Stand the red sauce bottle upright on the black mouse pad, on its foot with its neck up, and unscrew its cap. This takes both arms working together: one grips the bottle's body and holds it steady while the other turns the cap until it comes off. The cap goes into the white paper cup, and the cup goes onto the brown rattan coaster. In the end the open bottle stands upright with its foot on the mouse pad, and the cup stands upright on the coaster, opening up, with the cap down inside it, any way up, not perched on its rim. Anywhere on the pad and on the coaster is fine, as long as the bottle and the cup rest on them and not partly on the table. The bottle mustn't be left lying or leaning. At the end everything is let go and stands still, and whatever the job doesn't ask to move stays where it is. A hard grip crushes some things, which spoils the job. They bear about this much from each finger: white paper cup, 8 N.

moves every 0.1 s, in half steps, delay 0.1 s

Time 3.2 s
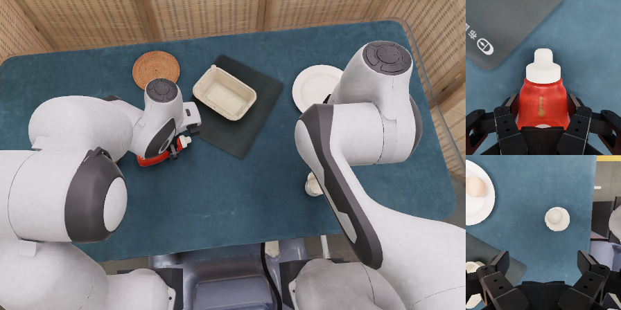C572 R554698322500600497508497400085e563611206 L451764342489599496532499405059e437613273

L498502500500500500460
L500502500500500500460
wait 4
L500466500
L498432500
L498402500
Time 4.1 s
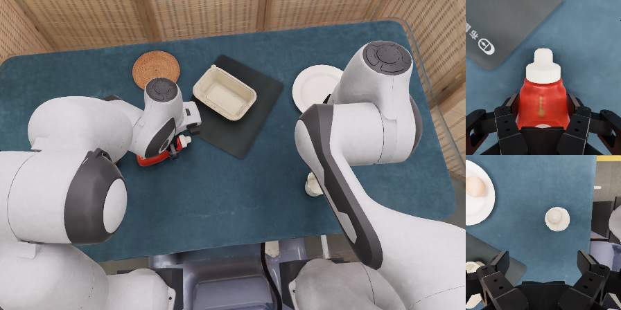C572 R554698322500600497508497400085e563611206 L451761342489599496532499405059e438612271

L500398496
L505446494
L502484496
L500504498
hold
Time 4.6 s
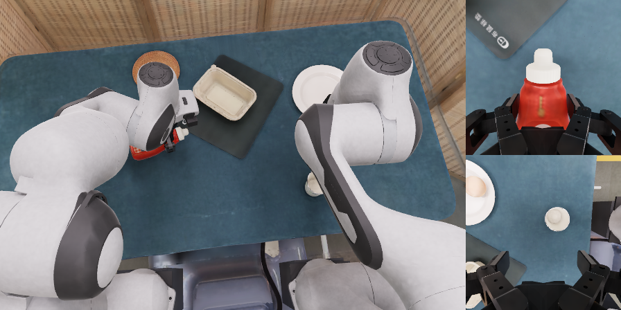C572 R554698322500600497508497400085e563611206 L451747342489599495532499405058e439607258

L500490502
L500492500
L500494498
hold
hold
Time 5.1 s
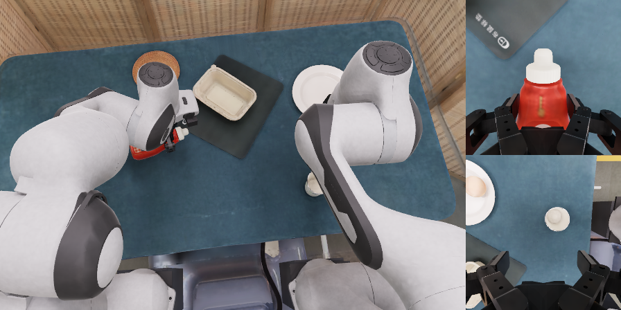C572 R554698322500600497508497400085e563611206 L451747342489599496532500405058e439607257

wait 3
L502478502
L506458505500500498490
L509422507503500488490
L513408506506500481490
L517404508509500471490
L523410511510500465490
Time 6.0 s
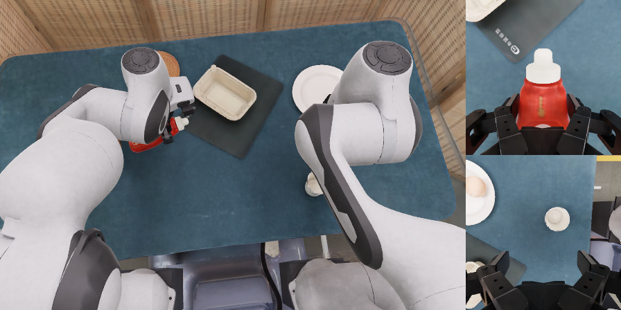C572 R554698322500600497508497400085e563611206 L453730344498600500533500405058e440604246

L541424525512500461490
L552434534512500463490
L571458544512500463490
L577476551512500461490
L578494557512500461490
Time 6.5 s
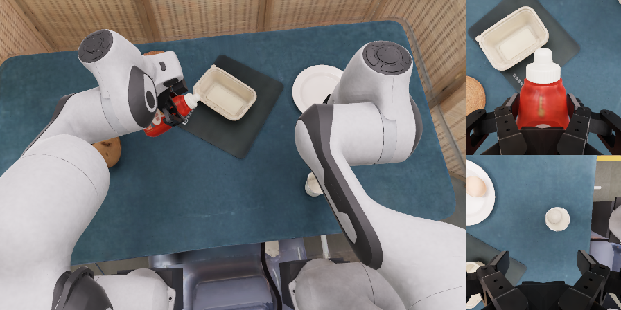C572 R554698322500600497508497400085e563611206 L466713351531594511533500406058e440604237

L578500559512498463490
L580500557514498463490
L580500557514498463490
L578500559514498463490
L578500561514498463490
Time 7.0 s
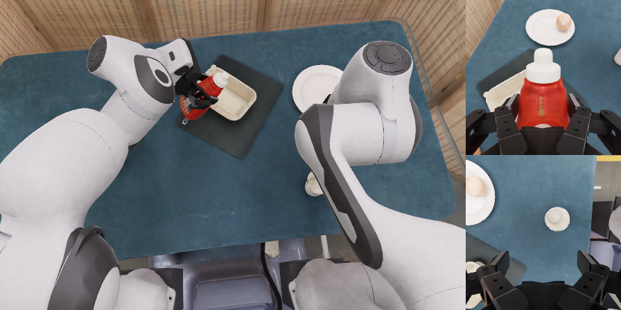C572 R554698322500600497508497400085e563611207 L487712365560577521534499406058e440605250

R491502525500500500460 L578498561514498463490
R480504550500500500460 L578500557514498463490
R466508583500500500460 L578502559514498463490
R463510594500500500469 L578502559514498463490
R463506598500500500478 L576514557514498463490
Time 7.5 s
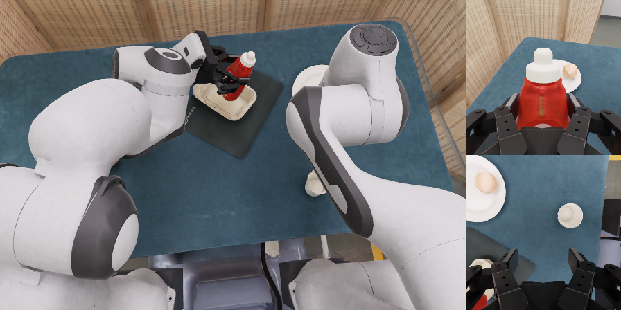C572 R550700333500600497508497400059e562607219 L508711379581550530535499406058e443611267

R461506598500500500487 L572522557514496463490
R458506600 L563550549514496463490
R460508600 L555568545514498465490
R462508600502502500500 L537592532511498473490
R462506602 L523602525508498483490
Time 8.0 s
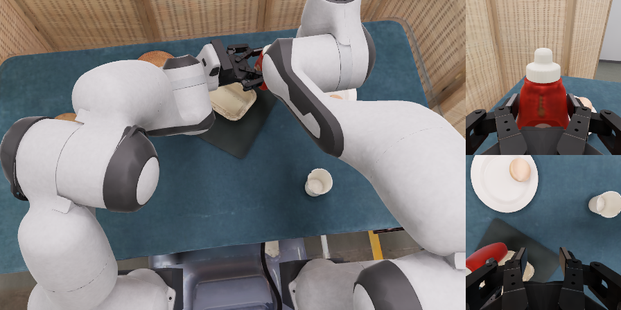C572 R540702359499600498508498400041e559604246 L525722390592518535536499407058e446624288

R462508600 L512588515505498493490
R462512600 L511570511
R467524595 L505548509
R466532589500500498500 L506538505
R474540568 L504520502
